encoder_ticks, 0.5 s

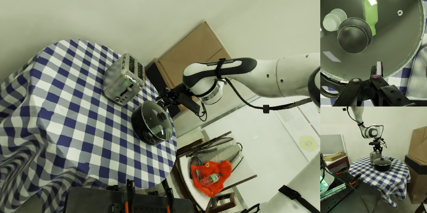R joints 8 25 -14 -124 13 156 -14, 601 -69 203, 14 0 -99, 4 100 0, 60. Camera 18 512 612, 62 -64 -46, -15 -67 73
2134,2332,1891,641,2201,3828,1890,60

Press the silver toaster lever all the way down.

2400,2365,1813,571,2173,4075,2164,60
